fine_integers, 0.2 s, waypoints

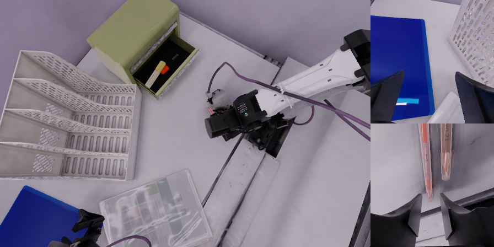R 107 -192 22, 19 -11 -98, -42 -91 2, 31. L 359 320 96, 98 2 -19, 5 -99 12, 87. Camera 150 21 736, 14 -21 -97, -85 -53 -1
10735,-19179,2197,29819,-6562,3252,3086,35920,32003,9561,23723,1771,19536,8680

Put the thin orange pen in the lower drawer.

11340,-19006,1152,29890,-6509,3437,2967,35921,31982,9565,23710,1754,19546,8680
